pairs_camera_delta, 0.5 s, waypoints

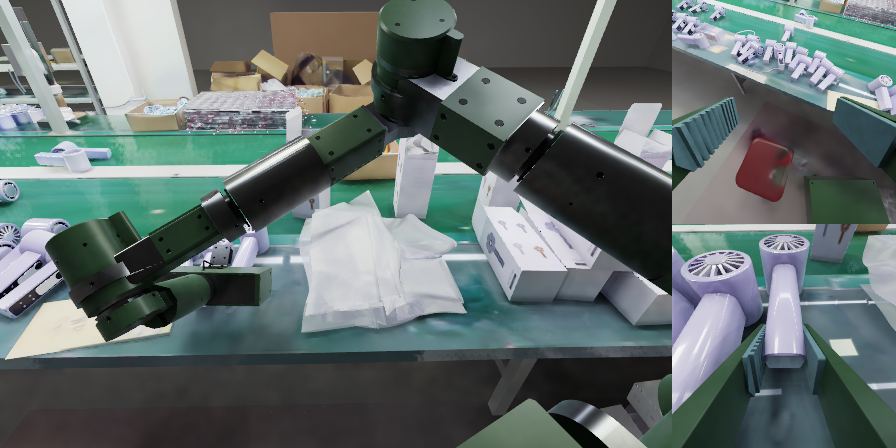R -171 88 564, 3 2 100, 100 1 -3, 27. L -574 92 110, -33 13 93, 89 -29 35, 86. Base. Head -27 34. Camera 420, 0 -83 -56

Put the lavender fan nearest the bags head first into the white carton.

R: position x=+4 y=-93 z=-57 rotation rx=-2.2 ry=+0.5 rz=+3.4 grip=-27 | L: position x=+0 y=+0 z=+0 rotation rx=+0.0 ry=-0.1 rz=+0.0 | base forward=+0 left=+0 turn_left=+0.0 | head pan=+0.1 tilt=+0.0
